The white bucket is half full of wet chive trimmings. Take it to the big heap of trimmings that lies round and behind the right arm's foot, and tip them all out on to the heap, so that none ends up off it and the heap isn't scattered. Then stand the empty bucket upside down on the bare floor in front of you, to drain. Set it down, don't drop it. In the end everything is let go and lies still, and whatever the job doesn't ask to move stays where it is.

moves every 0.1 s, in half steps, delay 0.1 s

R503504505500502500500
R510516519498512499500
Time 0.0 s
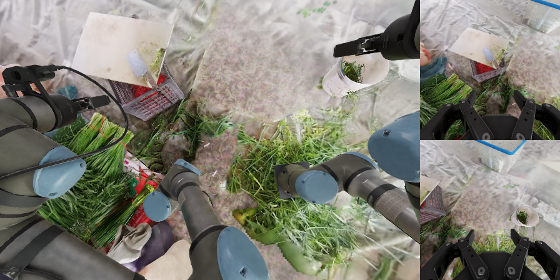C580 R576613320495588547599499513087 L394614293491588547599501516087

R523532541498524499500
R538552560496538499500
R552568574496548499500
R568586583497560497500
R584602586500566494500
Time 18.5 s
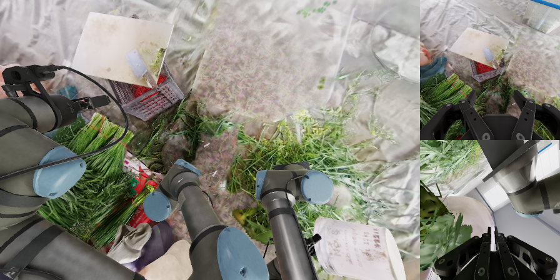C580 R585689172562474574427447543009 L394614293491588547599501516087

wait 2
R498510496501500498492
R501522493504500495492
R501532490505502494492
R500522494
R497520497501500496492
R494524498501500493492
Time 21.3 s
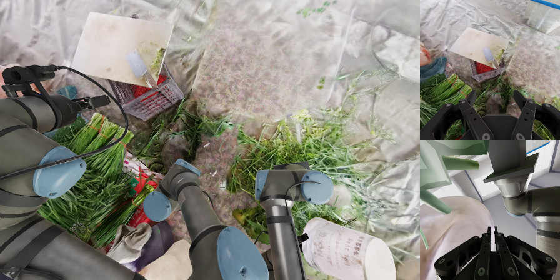C580 R578696168552451570415465539009 L394614293491588547599501516087

R502466501
R500470500
R500482500
R500494500
hold
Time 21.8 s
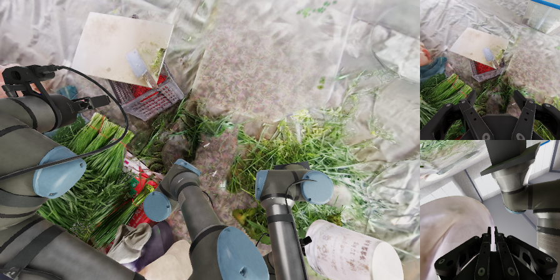C580 R578690168552451570415465539009 L394614293491588547599501516087

hold
R503500500499496502491
R508496499499488504491
R517492496499474507491
R527486494498462511491
R535482493495448514491
R545476494493438520491
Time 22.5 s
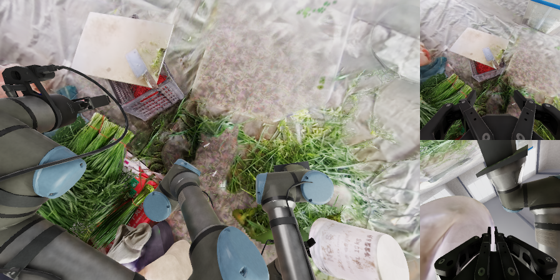C580 R581688168542454578411461524009 L394614293491588547599501516087

R553474494490430523491
R561470494486424528491
R569466497482418530491
R577462500475412531491
R584460504467410532491
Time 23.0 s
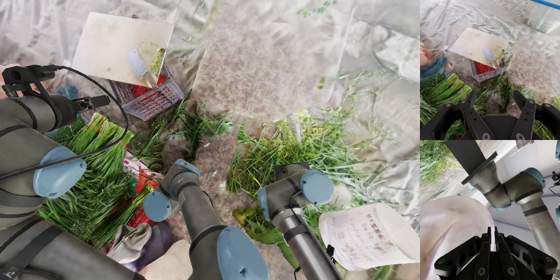C580 R594682167497467594421443478009 L394614293491588547599501516087

R587458510461410532491
R592458516455412530491
R595456525451414526491
R597454532446418519491
R598452537443422514491
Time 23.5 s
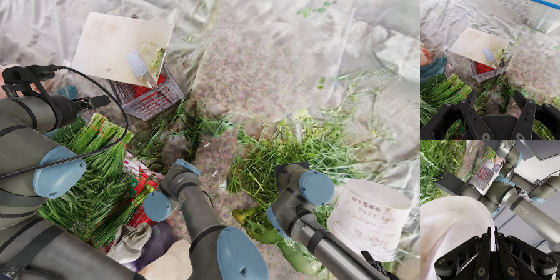C580 R615672170438489578463416460009 L394614293491588547599501516087

R595452543441428507491
R590454549442434503491
R582456553444442497491
R575458554450448494491
R565460554455456487491
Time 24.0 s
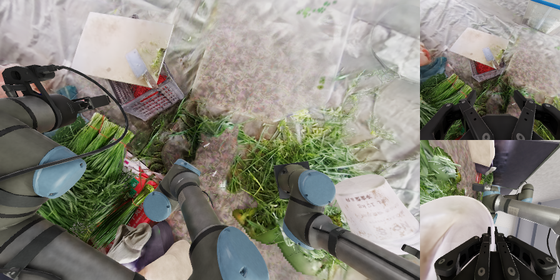C580 R635661181407513534482402488009 L394614293491588547599501516087

R554466550462462488491
R543472542468470488491
R533478532478478492491
R520486520487488494491
R509494508495496496491
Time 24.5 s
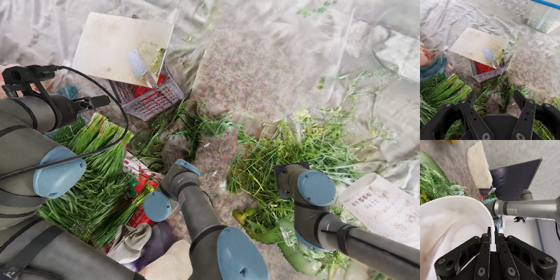C580 R646654191403526503474404509009 L394614293491588547599501516087

hold
hold
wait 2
R499502502500494497491
R497506500501480493491
R494512498502458483491
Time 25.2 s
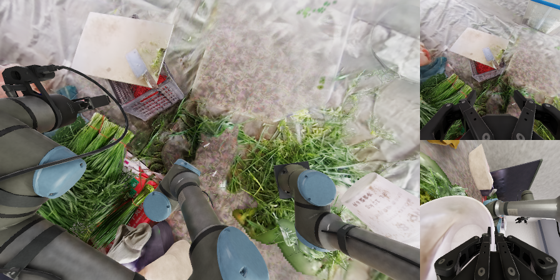C580 R646654191404528501472404509009 L394614293491588547599501516087

R500518494504438474491
R511522494502420467491
R529524494502406464491
R551522499500396460491
R572516509500390457491
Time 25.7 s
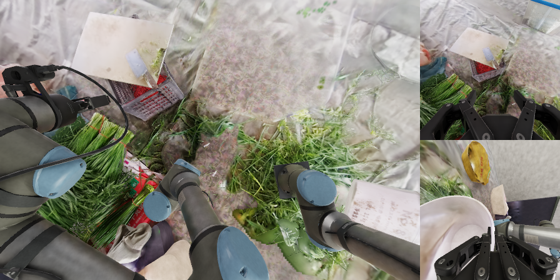C580 R649659190427548451453413485009 L394614293491588547599501516087

R588508527498388456491
R598498546496392456492
R599488563493398457492
R590478573493408457492
R576472577494420461492
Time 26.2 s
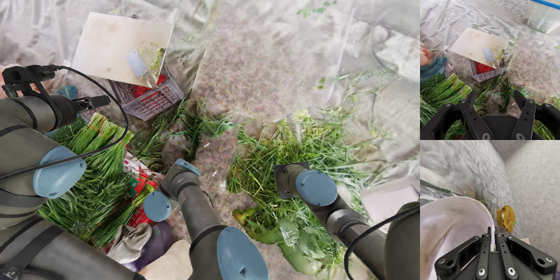C580 R670659198507558419456429445009 L394614293491588547599501516087

R559472573495436466492
R541478560495454475492
R522486538496472483492
R508494518498488493492
R502498504
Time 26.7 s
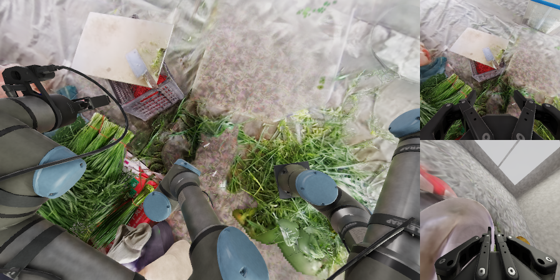C580 R680654211551549429467435431008 L394614293491588547599501516087

hold
hold
hold
hold
hold
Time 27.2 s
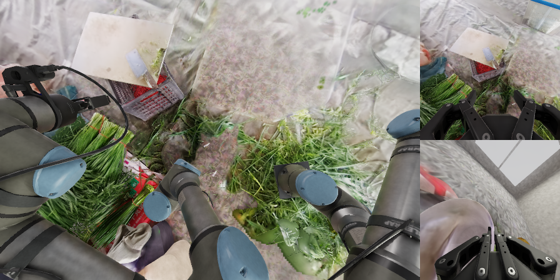C580 R680654212551549430467435431008 L394614293491588547599501516087

R500502506
R501506517503494503493
R502512534506488505493
R505518552511482509493
R506522569511476512493
R504524586512468513493
R501526602514460515493
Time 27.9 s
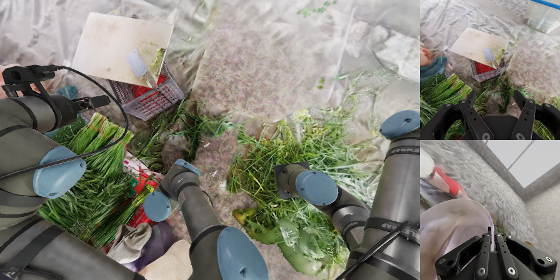C580 R682657222557556440480438424008 L394614293491588547599501516087

R498524618517456514493
R493520629517450514493
R486514641516442512493
R479508649516436509493
R471498655516432506493
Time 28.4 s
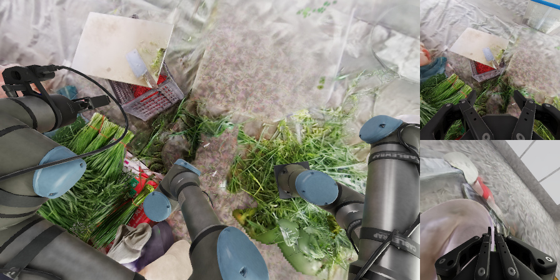C580 R680662254569569477523450417008 L394614293491588547599501516087

R461488654516428503493
R449478652514426499493
R441470647515426495493
R433462641515426489493
R426454627516428485493
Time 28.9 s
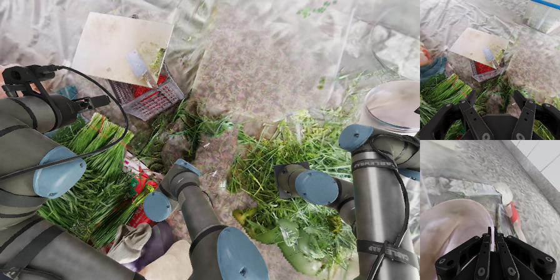C580 R670657285570569522562457434008 L394614293491588547599501516087

R423448613514432481493
R422444596516438479493
R423444582514444478493
R428446567514450478493
R436452553511458481493
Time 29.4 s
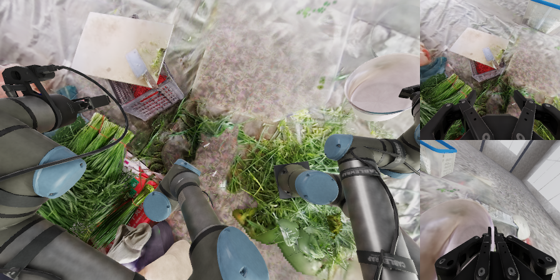C580 R653645309558553562581452466008 L394614293491588547599501516087

R446460538512466484493
R459470525509476487493
R476482516505486491493
R489492506503494497493
R496498502
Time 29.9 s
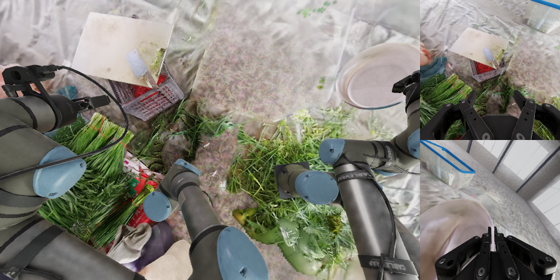C580 R643638316548543577581444480008 L394614293491588547599501516087

hold
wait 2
R496500507
R486502522500494497493
R472506544497486495493
R455508570496476489493
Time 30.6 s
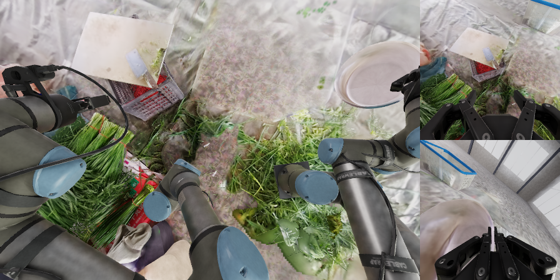C580 R641638318547542578581444482008 L394614293491588547599501516087

R438514589495468488493
R421522606496462483493
R402530616496458480493
R385540623498454477493
R368550621498448475493
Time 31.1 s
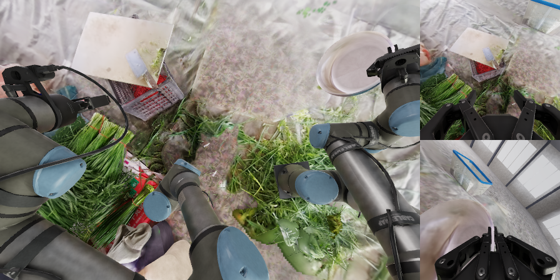C580 R622644343526539588573432508008 L394614293491588547599501516087

R353562616501446472493
R337572608502442470493
R328582594505442470493
R322590576508440470493
R317600555512442468493
